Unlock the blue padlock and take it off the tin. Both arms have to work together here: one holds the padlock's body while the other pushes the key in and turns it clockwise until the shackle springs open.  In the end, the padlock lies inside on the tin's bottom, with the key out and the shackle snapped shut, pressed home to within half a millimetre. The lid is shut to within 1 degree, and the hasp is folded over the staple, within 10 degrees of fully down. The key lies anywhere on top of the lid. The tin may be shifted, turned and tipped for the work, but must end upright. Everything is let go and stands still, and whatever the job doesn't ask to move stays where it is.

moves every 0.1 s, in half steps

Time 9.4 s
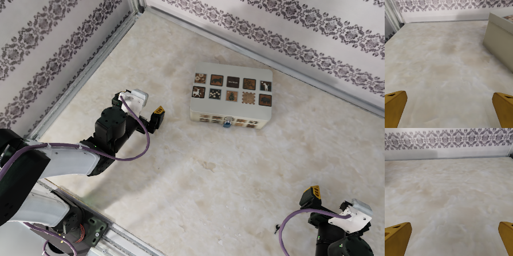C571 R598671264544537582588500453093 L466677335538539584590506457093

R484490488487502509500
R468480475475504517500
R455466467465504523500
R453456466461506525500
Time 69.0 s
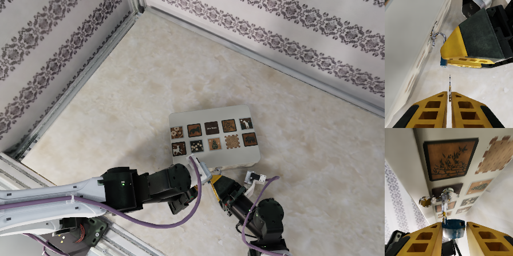C571 R516680276434529570516596475023 L504673268562578510545476414001

R485484493508490503500 L494518501497498505499
R486480496510490504500 L496518500
R486478496510492504500 L494518501
R486478496510492504500 L494516501
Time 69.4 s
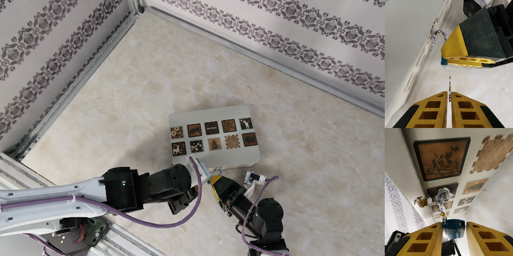C571 R515681276434530569516595474023 L504674268561579509545475414001

R489478498510492504500 L497510501
R491480499510494504500
R493482500511496502500
R496486502508498503500
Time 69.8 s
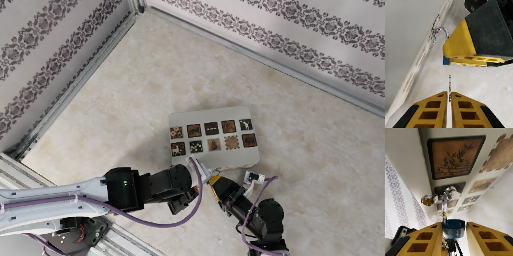C571 R515679276432527568515596477023 L503675268560580509546475415001

R499490502
R499496502
hold
R500504500
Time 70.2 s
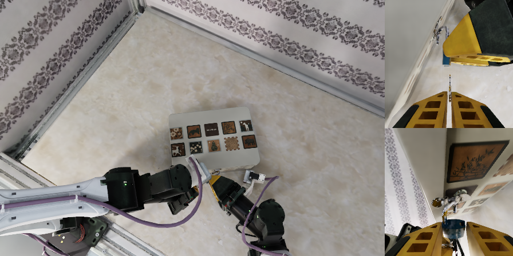C571 R514677276431524569515597481023 L503675268560580509546475415001

R500506500
R500506500
R500506500
R500506500
R500506500
R500506500
R500506500
R500506500
R500504500 L487494490
L473490479
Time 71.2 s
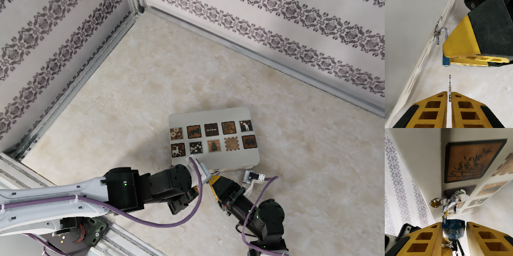C571 R514678276431524568514597480023 L503675267560580509546475415001

L464476463
L458462455
R503506502505502484500 L459454453
R502510501510502473500 L457460464503494502499
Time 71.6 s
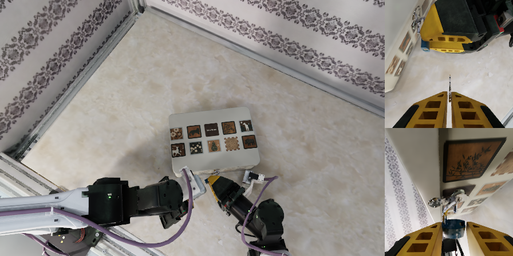C571 R514678276432525568516597481023 L499669258562579505542472413001

R502508501511502471500 L463474479504492505499
R505506503515504465500 L475484499504490505499
R510504506519506458500 L484488511505490503499
R512502507525506449500 L492486514506492499499
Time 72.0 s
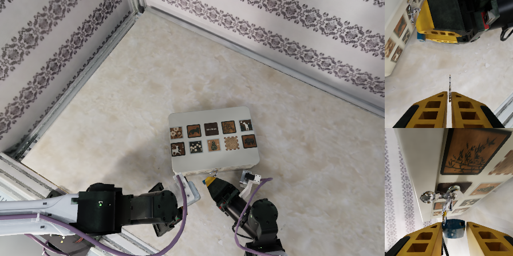C571 R513681276436532570531594486023 L496669256559581505543473414001

R512502507527506446500 L497482512507494497499
R514502508528506444500 L498482511508494495499
R515500507528508444500 L500480512508494495499
R516498508529508443500 L499482509505496496499
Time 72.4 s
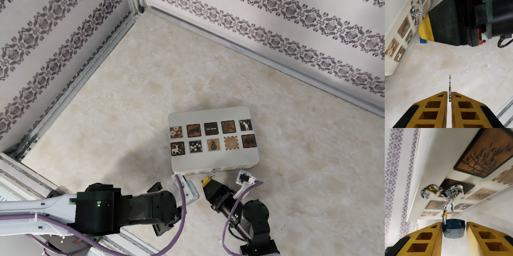C571 R513682277444538574550586494023 L495668256559581507545474414001

R518498509529508443500 L500486507
R520496510529506443500 L502492504
R520494510530506444500 L503494502
R521490511530506444500 L502498501
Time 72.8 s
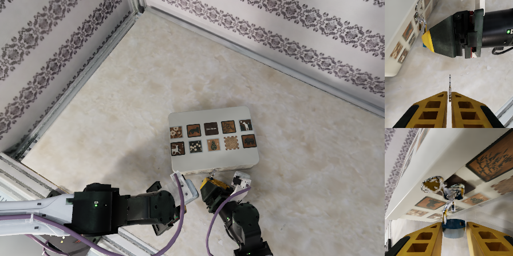C571 R514685277455542579570571502023 L495667257560580508545475414001

R520490513532506442500
R520488513532506442500
R519488514533506443500
R521488515533506443500
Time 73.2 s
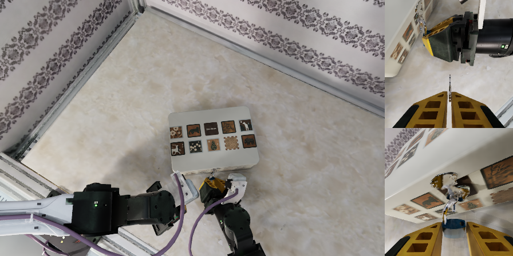C571 R516685278467544584586550508023 L496667257560580508545475414001

R521490515532504445500
R523488517534504446500
R521486515534504446500
R520484517534506446500
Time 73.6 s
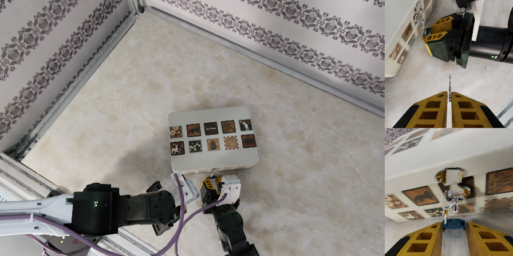C571 R518687279479540589597522512023 L496667257560580508545475414001

R521482515534506446500
R518480513527506460500
R515478510520504475500
R512478507514504485500
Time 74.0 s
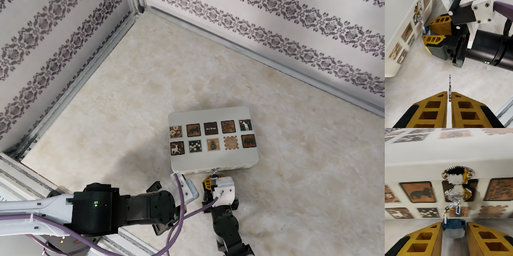C571 R519687280487535593599503513023 L496667257560580508545475414001

R507478507513504491500
R506480506510502495500
R506480506511502497500
R504484505508502498500
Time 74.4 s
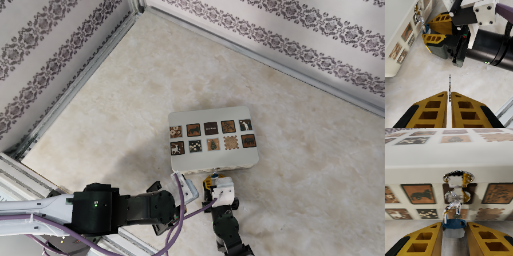C571 R519686280488534593599500513023 L496667257560580508545475414001

R504484505507502500500
R504488505
R502492504
R502496501
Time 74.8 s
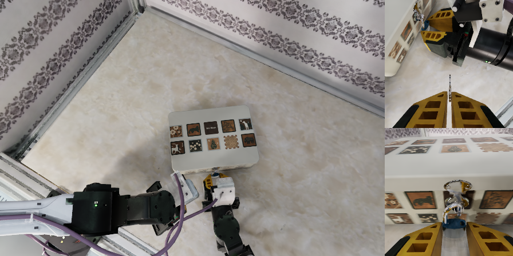C571 R520684281488530595599499512023 L496667257560580508545475414001

hold
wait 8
R499498502
R500494504497502501500
R499490506
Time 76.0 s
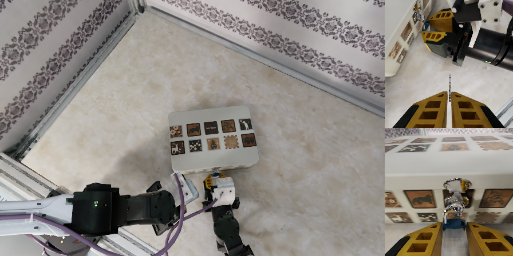C571 R520684281489531594599499512023 L496667257560580508545475414001

R499482509500504500500
R499470513503506502500
R499466516505506503500
R498464515505506503500
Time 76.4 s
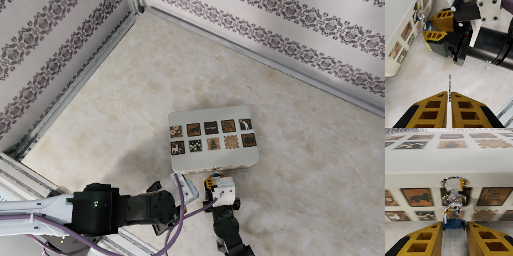C571 R521684281490534594599498511023 L496667257560580508545475414001

R494464513505504503500
R495464508507502504500
R492466505507502504500
R492472497507502504500
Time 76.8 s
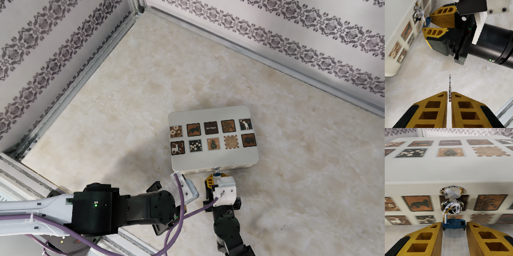C571 R521682281491533594599498510023 L496667257560580508545475414001

R494476491
R496480491
R496482495
R496482500
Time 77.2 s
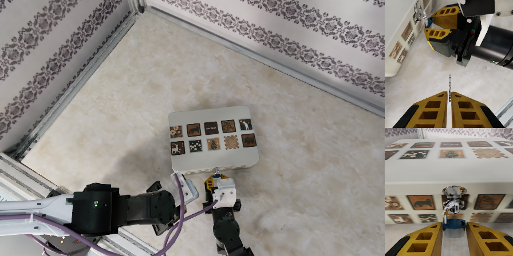C571 R521681280491533594599497510023 L496667257560580508545475414001

R496482500
R496482500
R496482500
R497486501
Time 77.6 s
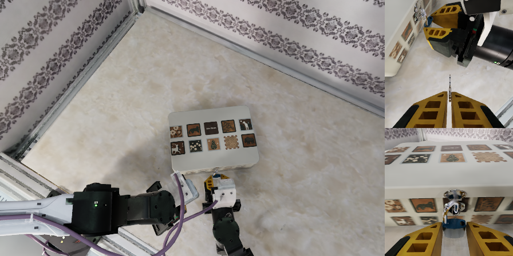C571 R520680280491531595599498510023 L496667257560580508545475414001

R497492501
hold
hold
hold
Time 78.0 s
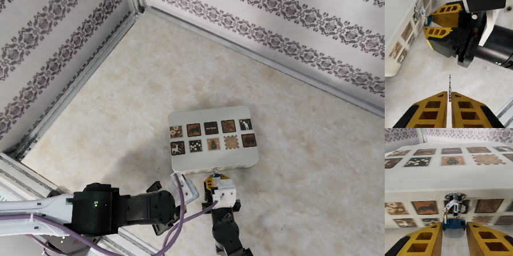C571 R520679280491531595600499509023 L496667257560580508545475414001

hold
R511492497487500499500
R523484493473500497500
R531476491464502497500
R534488491455500496500
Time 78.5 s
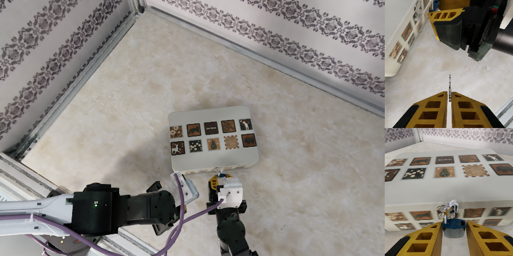C571 R523673279494535593600499507023 L496667257560580508545475414001

R530508490447498495500
R528524482442496495500
R527532479441496496500
R525532478443494497500
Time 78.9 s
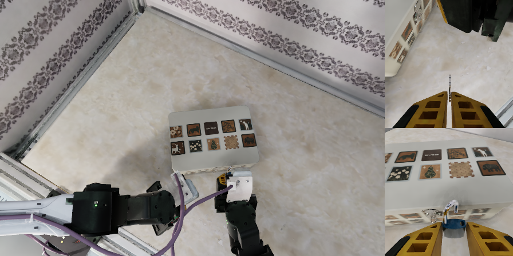C571 R529671278497555584600498505023 L496667257560580508545475414001

R524530480446494497500
R524524480447494498500
R514520490458494500500
R506518499467494500500
